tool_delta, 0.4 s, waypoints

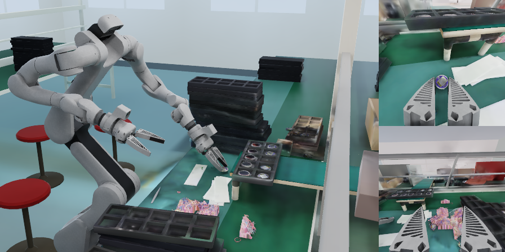R -133 629 1485, 88 35 -33, -35 1 -94, 119. L 162 873 1816, 61 71 -35, -50 0 -86, 41. Camera 903, 0 34 94, 100 0 0

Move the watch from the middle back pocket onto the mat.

L493501507500500500493
